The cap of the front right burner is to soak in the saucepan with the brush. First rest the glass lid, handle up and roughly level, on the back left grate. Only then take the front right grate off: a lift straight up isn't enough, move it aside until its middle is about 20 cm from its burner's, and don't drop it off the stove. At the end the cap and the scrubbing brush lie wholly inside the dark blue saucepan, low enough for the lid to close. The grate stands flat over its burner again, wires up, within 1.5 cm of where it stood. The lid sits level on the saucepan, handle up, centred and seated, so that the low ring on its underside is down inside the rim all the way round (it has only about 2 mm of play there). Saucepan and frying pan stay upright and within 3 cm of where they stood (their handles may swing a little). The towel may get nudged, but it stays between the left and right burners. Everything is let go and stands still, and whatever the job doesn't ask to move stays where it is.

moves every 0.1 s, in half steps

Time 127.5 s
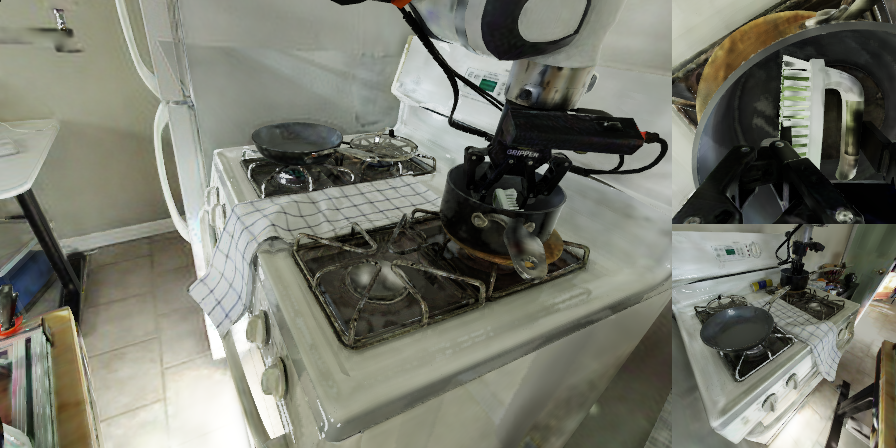C532 R562569367502600510401501511059e449482320

R500502498500500502518
R502498500500500500511
R505494503
R505492503
R505492503
R505492503
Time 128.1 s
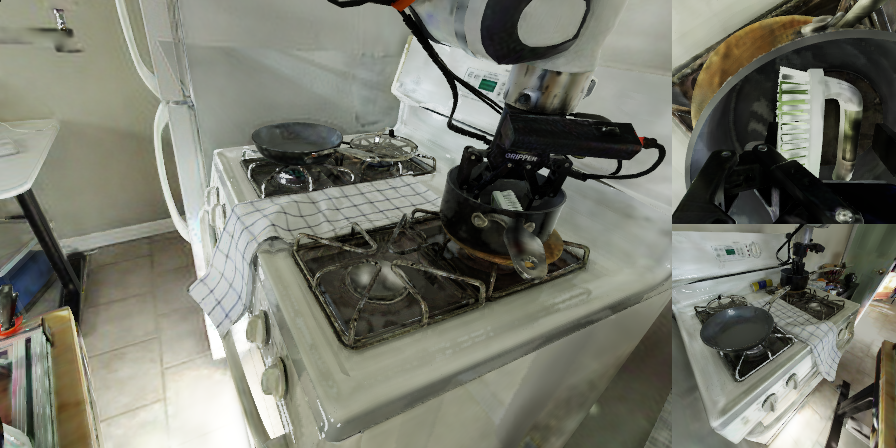C532 R561570366501600509401500512074e449482320

R505492503
R503496503
R502498500
hold
R500476500
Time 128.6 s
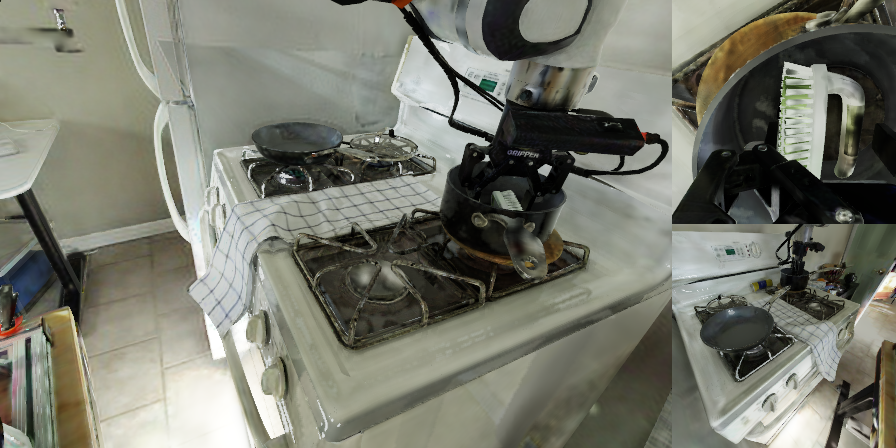C532 R562569367502600510401500511074e449482320

R500450500
R500408500
R501374496
R492370517500506500500
R485380538502512499500
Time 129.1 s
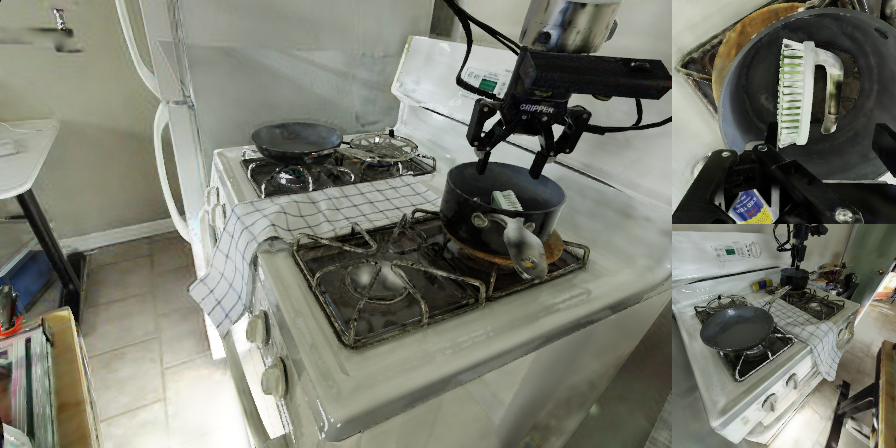C532 R561552369501599511401500510074e448480319

R477426564502518499500
R470468583504522499500
R466498595506524499500
R473510570504520499500
R480510569507520497500
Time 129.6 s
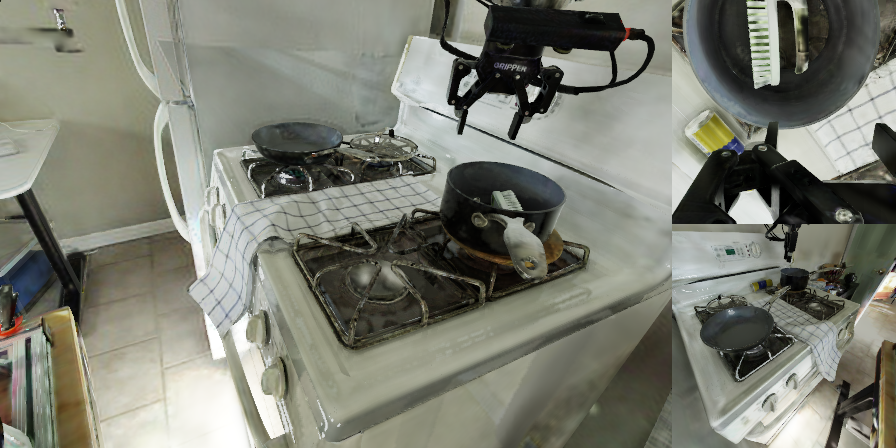C532 R556544383502599514402499518074e446479322

R481510572507522496500
R478512583509526496500
R480510567509522496500
R477510573509522496500
R476510575509522496500
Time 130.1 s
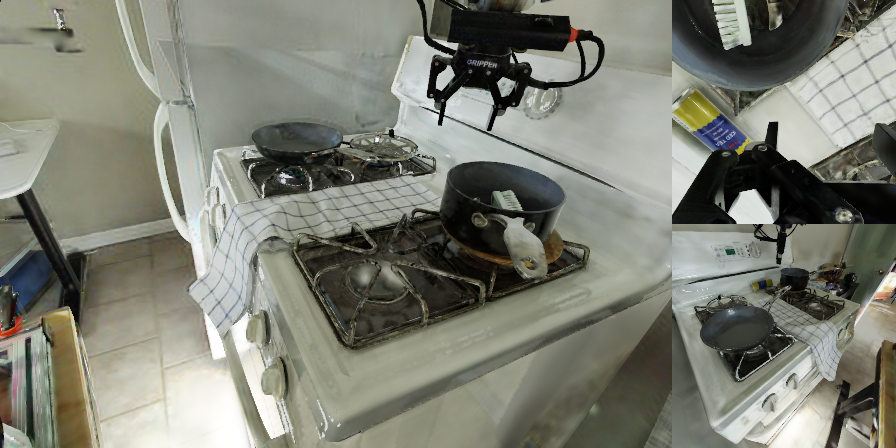C532 R552545396505598517404500527074e443479325

R474510586511524496500
R478510567509520496500
R477510571509520496471
R478512575512522494471
R476512587512526494475
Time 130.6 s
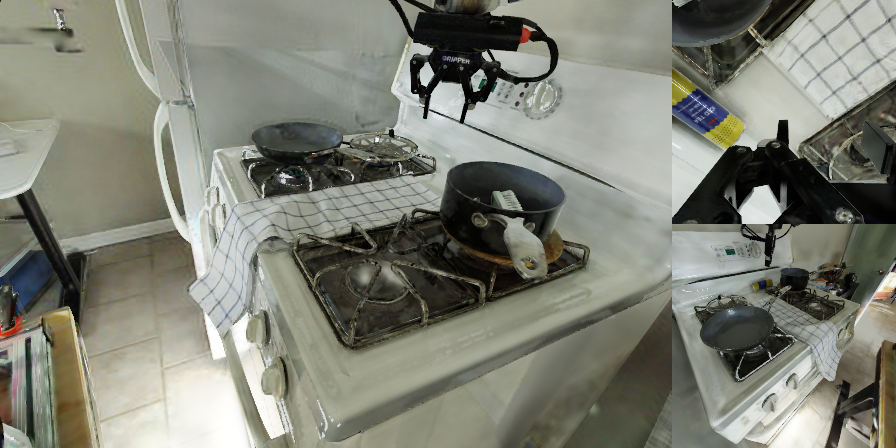C532 R547545409508597521406500535055e441479329

R480512569509522496485
R477514573509522496495
R480514575510522494500
R478516585510524494500
R483516566507520496500
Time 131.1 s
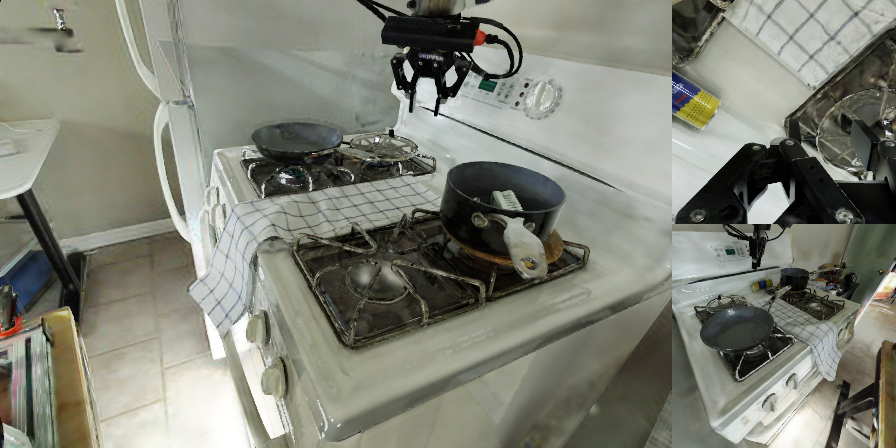C532 R542545424512596525410499544044e439480333

R482516570508520494500
R485514574508522494500
R484512585508524492500
R488512567506520493500
R491512574506520491500
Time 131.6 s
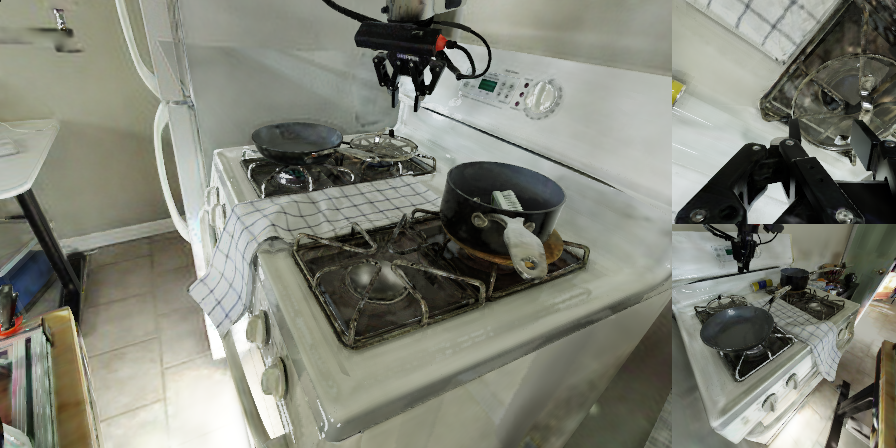C532 R536547437515595528415498552044e436482337

R492512578506522491500
R493512585507522489500
R496512571504518491500
R500518564502516490500
R504522554502514490500
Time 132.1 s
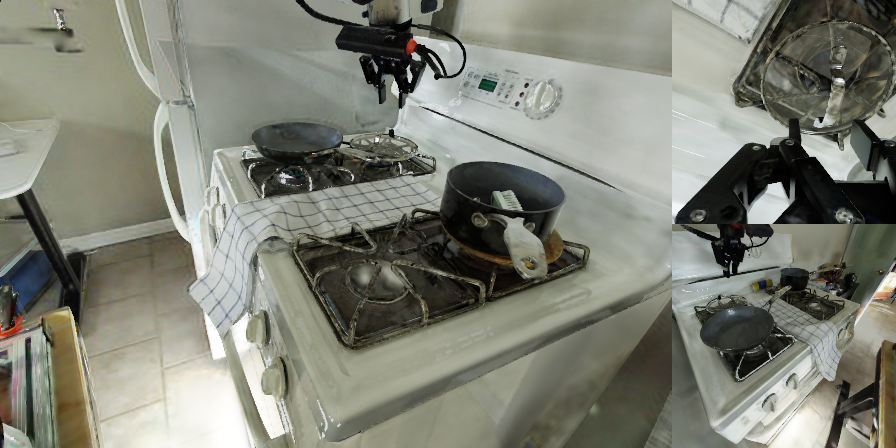C532 R531548449518594530419498558044e435485342

R507524549502512490500
R508524545502512492500
R509520539502510492500
R512514529500510492500
R513512526500508492500
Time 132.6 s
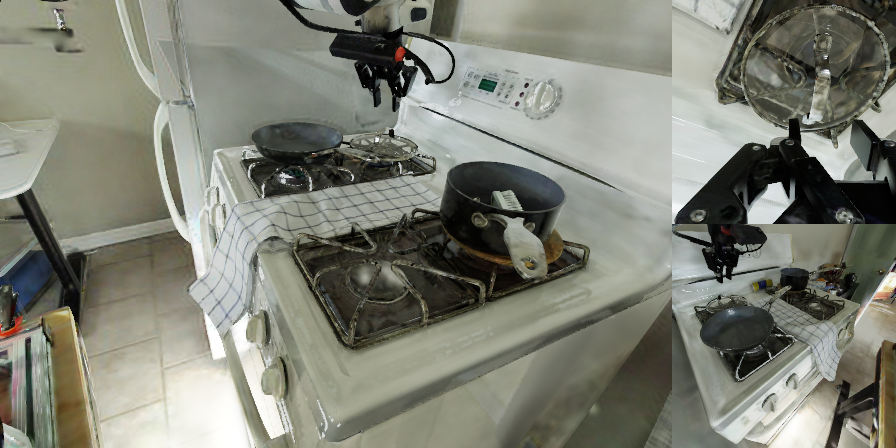C532 R530551455520593530420498560044e436489345

R513512524500508492500
R511514523500508492500
R509516523499508494500
R509516523499508494500
R510514517499506494500
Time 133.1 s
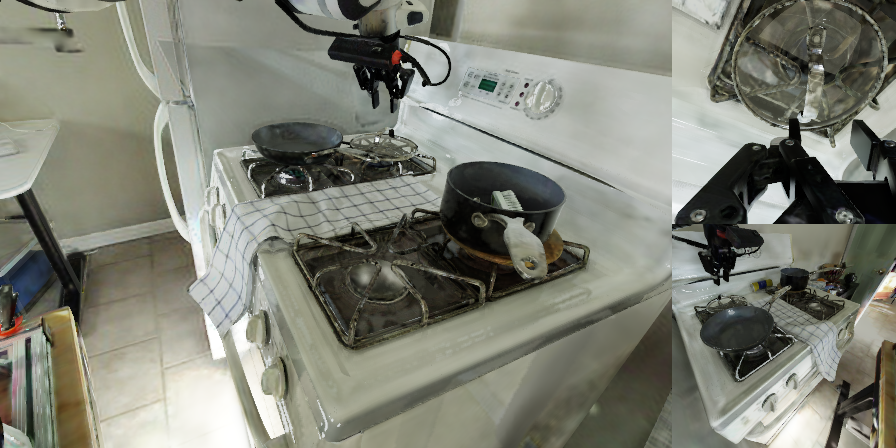C532 R529553458520593530420498560044e436491347

R511510513499506494500
R512508509499506494500
R511504507499506494500
R511504507499506494500
R511504505499506494500
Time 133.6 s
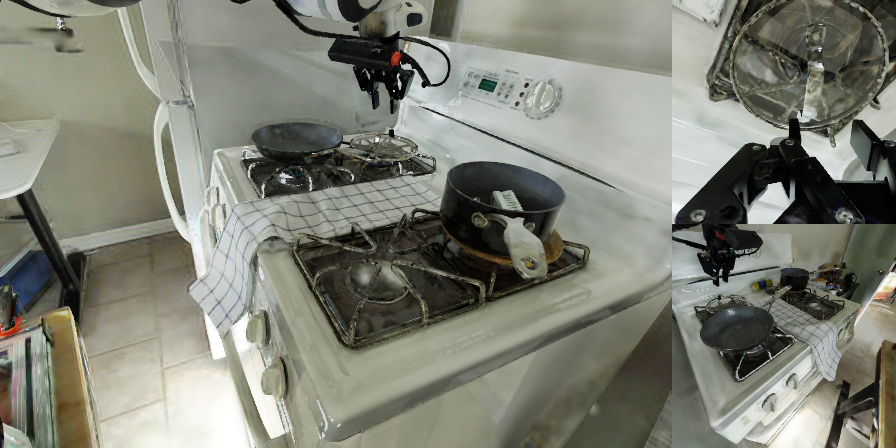C532 R529553459521593530421498561044e436492348

R509504506499506494500
R507504506501504496500
R503504503
R504502501
hold
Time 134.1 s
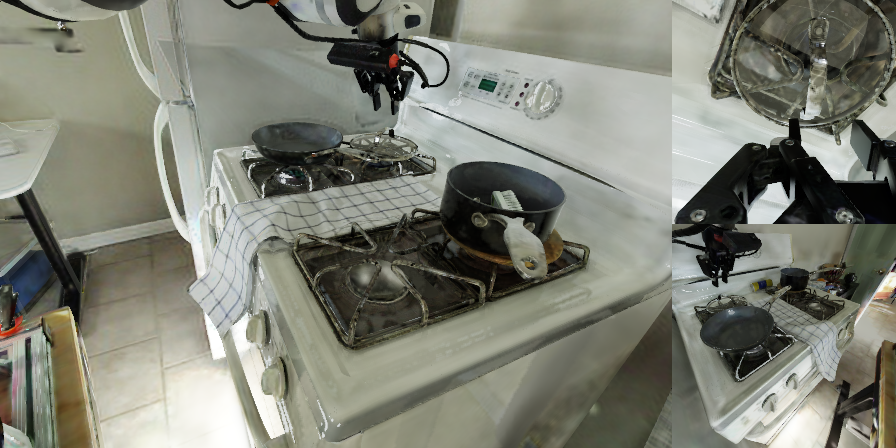C532 R531554460524593529422500562044e436493349

hold
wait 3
R500518500500502500500
R502534500
R502534500
R502542499
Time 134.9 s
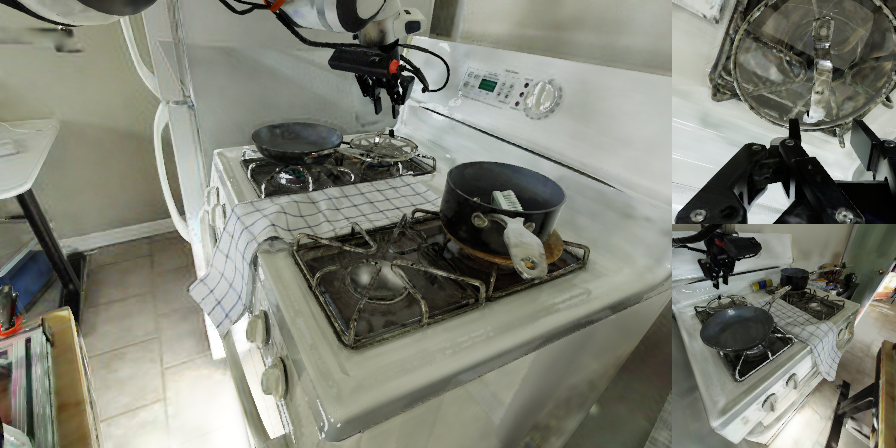C532 R531557460524592529422500563044e436494349

R500540498
R499536496
R499532496
R497528495
R495524495
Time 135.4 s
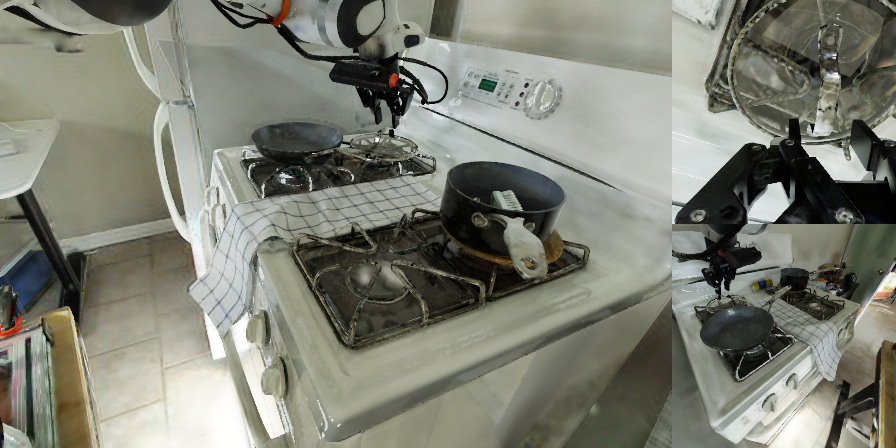C532 R532563460525592529423501563044e437496350

R495524495
R493524494
R493522494
R493516494
R493510496
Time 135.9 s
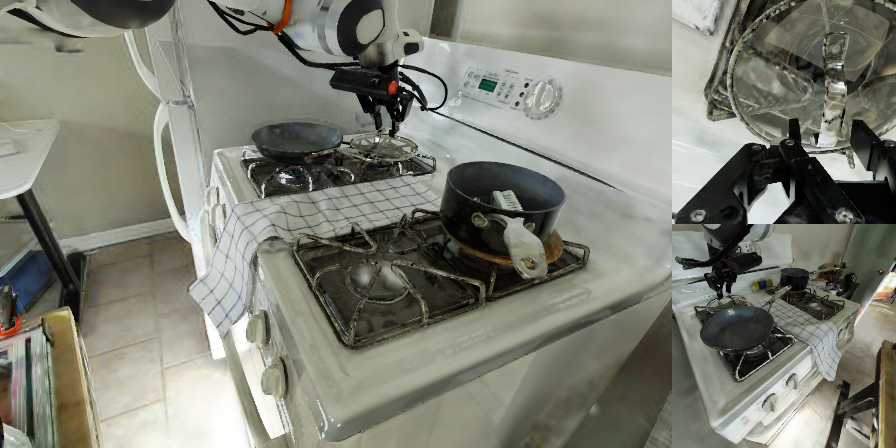C532 R533566460525592529423501563044e437497350

R493506496
R493504496
R493504496
R491502496
R490500498
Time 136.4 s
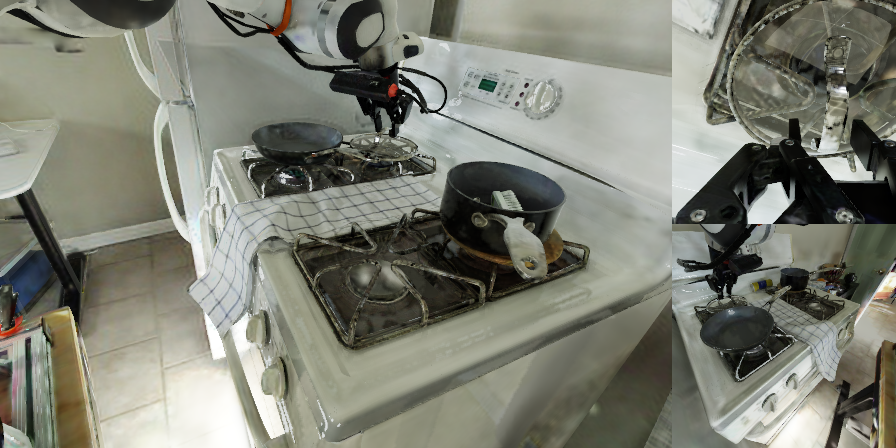C532 R533567460525592529423501563044e437497350

R492496498
R493494496
R497494497
R497496497
hold
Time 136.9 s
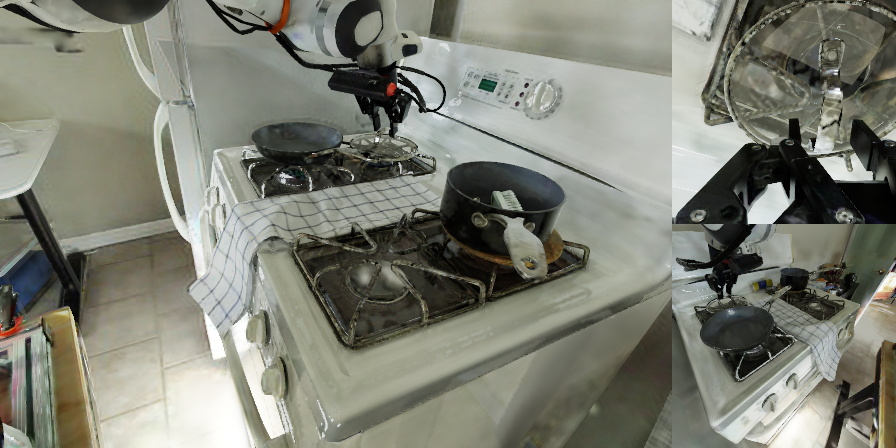C532 R531566460524592529423500563044e437496350

hold
hold
hold
hold
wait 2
R501500502500500500460
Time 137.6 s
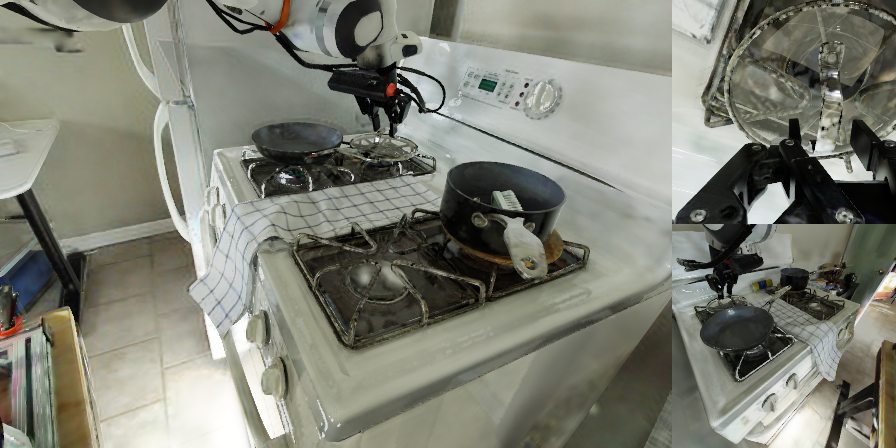C532 R531567459524593529423500563042e436496350

R501500502500500500460
R501500502500500500460
R501500502500500500469
R501500502500500500479
R502500500500502500484
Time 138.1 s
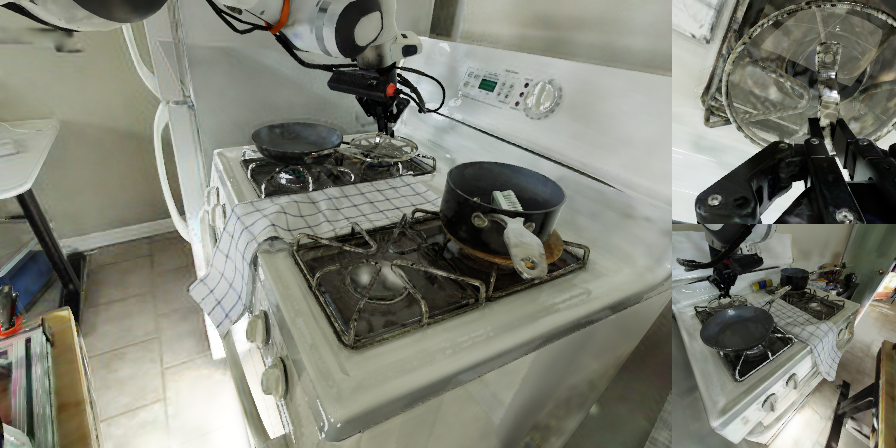C532 R531567459524593529423500563016e436495350

R502500500500502500484
R502500500500500500484
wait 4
R504476501
R506450501
R509416488500502500490
R512386476500504500490
R518374442498510500490
R522372413498514501490
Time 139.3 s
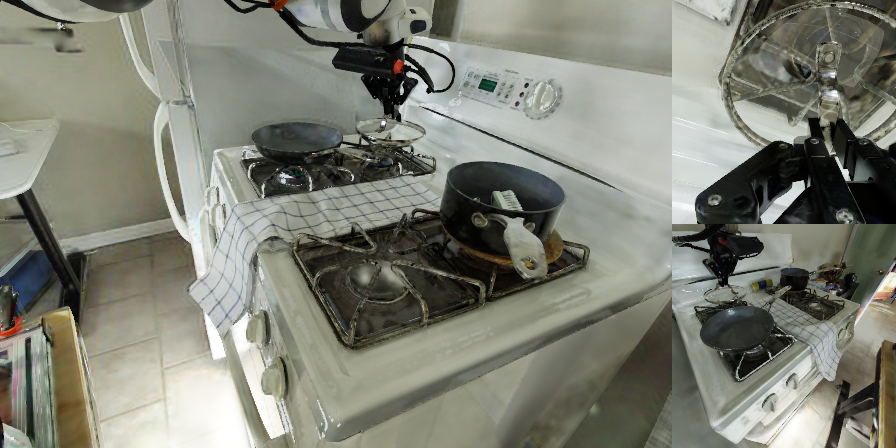C532 R534554456525592530424500565016e437493347

R524394397496516501490
R522420390496514501490
R517442391496514501490
R503468418496510501490
R501474418496508501490
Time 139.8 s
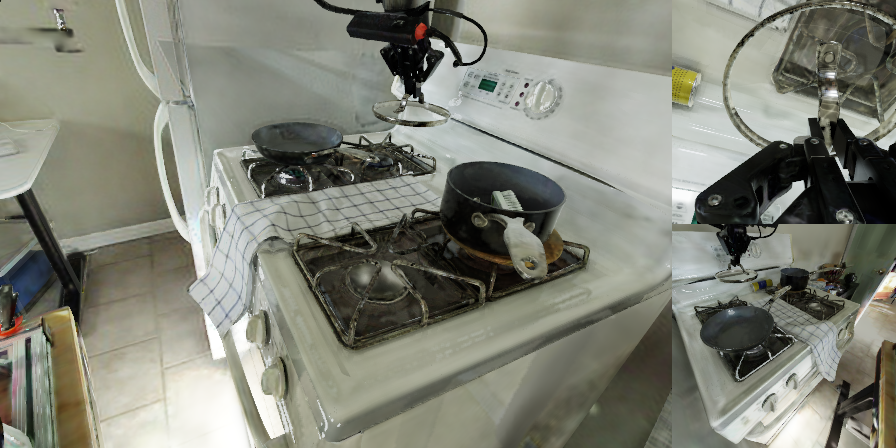C532 R541541441526592528429499571016e436483340

R504476415496508501490
R511472402496510499490
R509474418496508499490
R510470414497508497490
R510470412497506497490
